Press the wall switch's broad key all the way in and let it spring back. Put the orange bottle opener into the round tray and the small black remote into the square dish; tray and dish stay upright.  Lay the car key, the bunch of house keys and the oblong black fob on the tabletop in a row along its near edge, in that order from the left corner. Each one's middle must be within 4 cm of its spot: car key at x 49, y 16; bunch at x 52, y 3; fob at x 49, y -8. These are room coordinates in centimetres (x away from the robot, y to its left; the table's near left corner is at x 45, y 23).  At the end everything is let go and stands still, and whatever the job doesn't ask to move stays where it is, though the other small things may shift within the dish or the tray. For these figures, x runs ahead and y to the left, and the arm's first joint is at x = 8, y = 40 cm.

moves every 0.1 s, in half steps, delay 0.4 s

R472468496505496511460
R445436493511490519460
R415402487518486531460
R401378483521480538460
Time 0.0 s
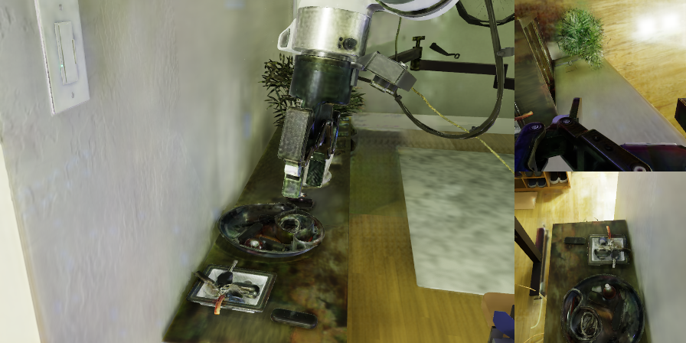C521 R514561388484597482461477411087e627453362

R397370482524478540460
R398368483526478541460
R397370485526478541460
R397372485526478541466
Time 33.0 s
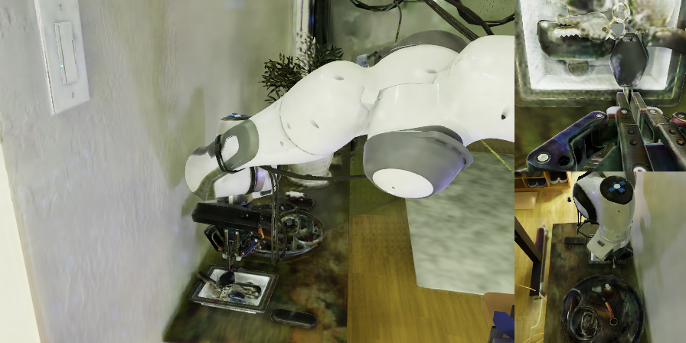C521 R485647486495600502403495523008e549533394

R572456420495510504492
R577462416495510504492
R581464414497510505492
R581462414497512505492
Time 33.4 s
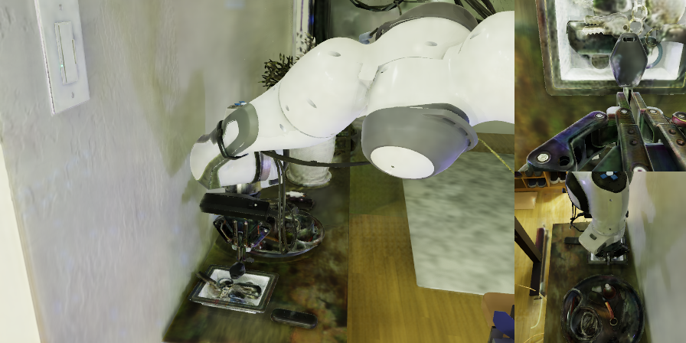C521 R491641483498600503403497526008e547525389

R579462413497512505492
R577462412496512507492
R576462414496510507492
R574462412496510507492
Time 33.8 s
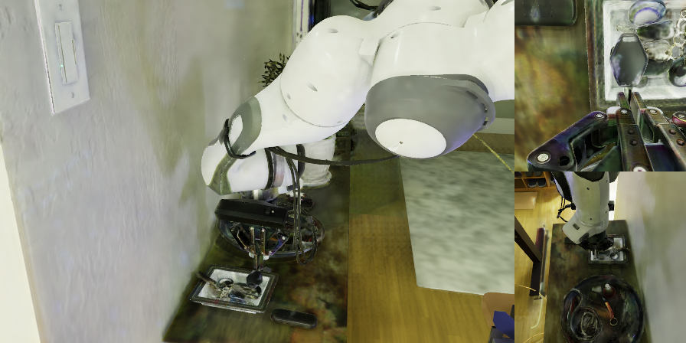C521 R501640474500600502404499530008e546516380

R573462414496510507492
R572462413496510507492
R566464419494510508492
R563468419494510508492
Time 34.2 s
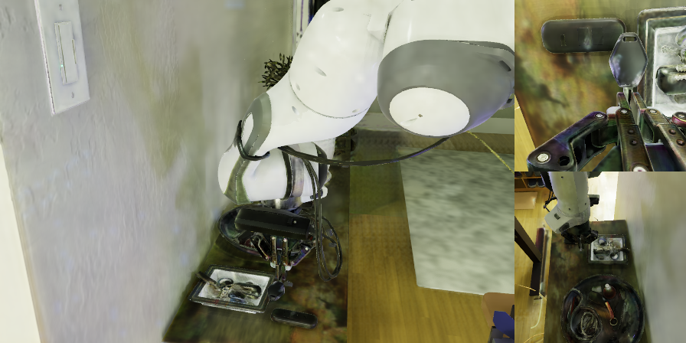C521 R513640463501600503406501534008e546508371

R563472419494510508492
R550474432497508508492
R541494438497508508492
R530510443497508508492
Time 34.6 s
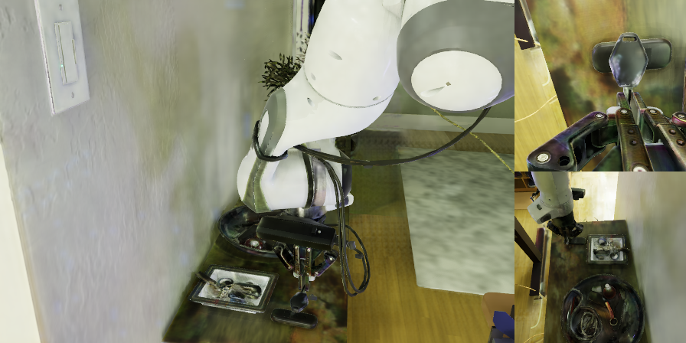C521 R524640453503600502408502538008e548501365

R518514454496506509492
R506520468497504508492
R496522481497504508492e501500513
R489524491497504508492
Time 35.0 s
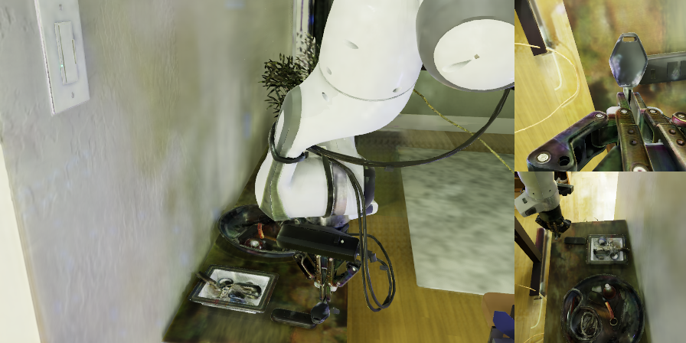C521 R533640445504600502409502542008e550497361

R489524498497502508492
R488522504498502506492
R484518506500502507492
R481516507499502509492
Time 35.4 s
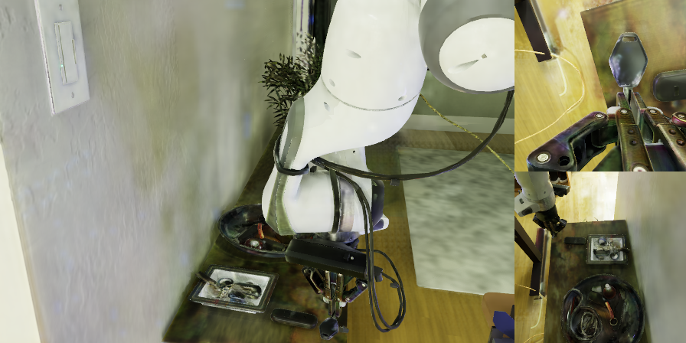C521 R536645440503600501410503544008e549498360

R480514506499500509492
R480514506499500509492
R480512506499500509492
R480506506500502507492
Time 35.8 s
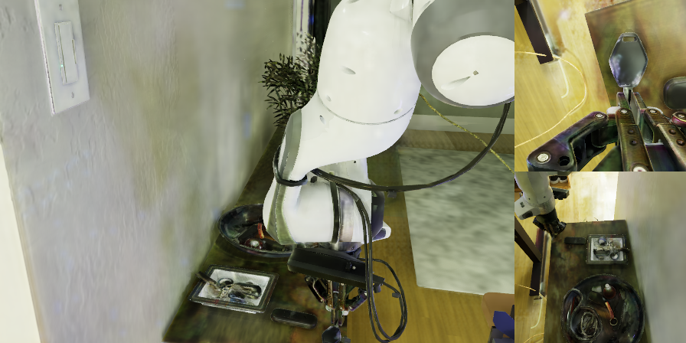C521 R538649439504600501411503545008e548500361

R481504504500502507492
R481504504500502507492
R481504504500502507492
R481504504498502506492
